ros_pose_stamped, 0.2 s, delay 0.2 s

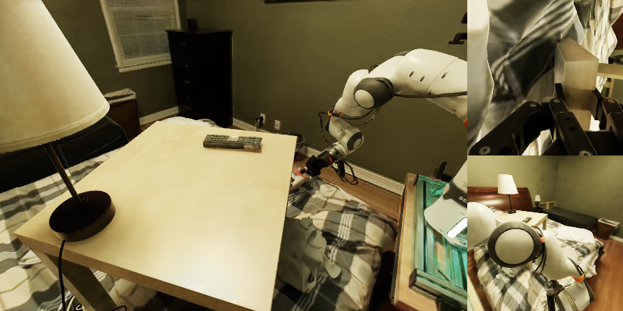R 512 -180 77, 49 78 -38, 21 32 92, 30. Camera 267 732 818, 49 -66 -57, -82 -57 -4
pose: {position: {x: 0.5122, y: -0.1798, z: 0.0767}, orientation: {x: 0.232, y: 0.798, z: 0.535, w: 0.150}}
gripper: {position: 0.0297}

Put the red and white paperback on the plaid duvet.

pose: {position: {x: 0.5125, y: -0.1803, z: 0.0769}, orientation: {x: 0.232, y: 0.799, z: 0.534, w: 0.149}}
gripper: {position: 0.0701}
